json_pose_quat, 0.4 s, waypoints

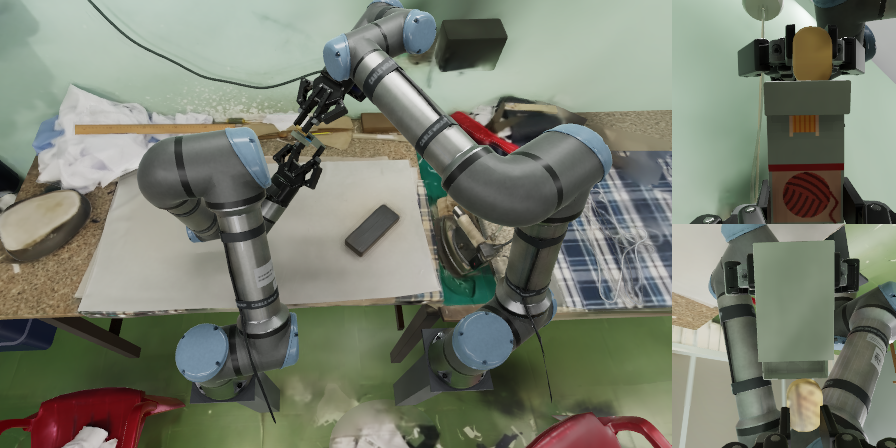R 441 75 439, -62 63 -47, -72 -70 1, 23. L 467 55 343, 60 -62 51, -72 -69 1, 48. Camera -186 36 1078, 50 -3 -87, -4 -100 1
{"right": {"position": [0.441, 0.075, 0.439], "rotation": [0.198, -0.789, 0.336, 0.474], "gripper": 0.023}, "left": {"position": [0.467, 0.055, 0.343], "rotation": [0.342, 0.455, -0.191, 0.800], "gripper": 0.048}}

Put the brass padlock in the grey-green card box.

{"right": {"position": [0.449, 0.066, 0.417], "rotation": [0.199, -0.790, 0.332, 0.476], "gripper": 0.000}, "left": {"gripper": 0.007}}
